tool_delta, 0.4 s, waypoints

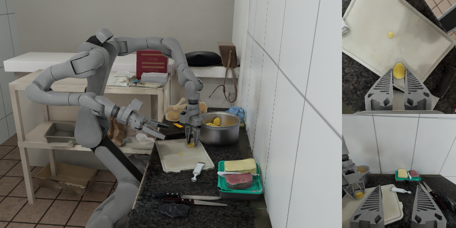R -30 641 1504, 92 36 -13, -13 -3 -99, 119. L 122 820 1765, 0 100 0, -72 0 70, 42. Camera 847, 0 34 94, 100 0 0

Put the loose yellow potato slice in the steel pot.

L515502349509495499496
